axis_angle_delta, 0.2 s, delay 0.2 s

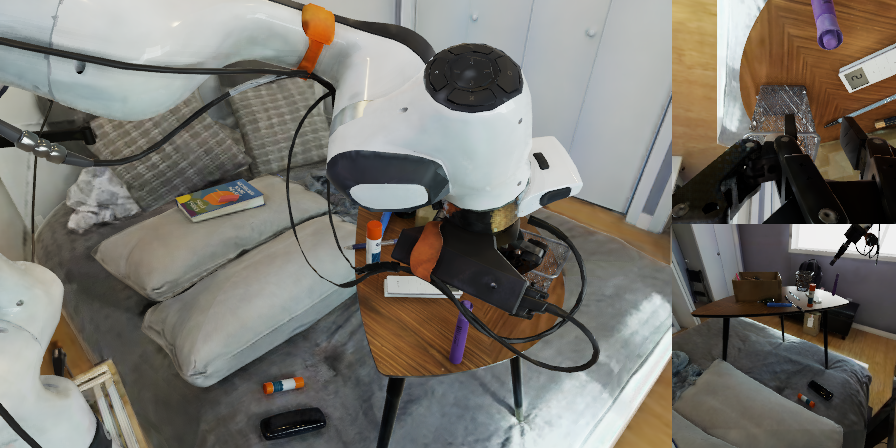R 569 -260 169, 48 14 -87, -28 96 0, 33. Camera 131 -523 575, 47 66 -58, 81 -59 -2

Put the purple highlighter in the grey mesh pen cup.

position: -5.1 -0.9 -0.1; rotation: 0.22 -0.97 -0.09 7.7; gripper: 3.6
